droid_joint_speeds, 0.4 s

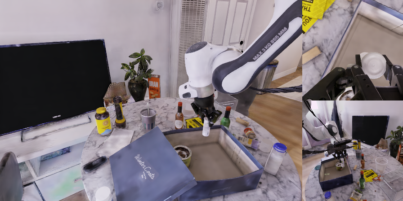R joints 3 16 7 -127 -26 133 -51, 509 37 188, -9 -32 -94, -98 18 3, 35. Camera 265 607 583, 65 -62 -44, -70 -72 -2

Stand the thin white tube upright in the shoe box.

[0.01, 0.13, -0.03, -0.16, -0.18, 0.25, 0.19, 1.00]
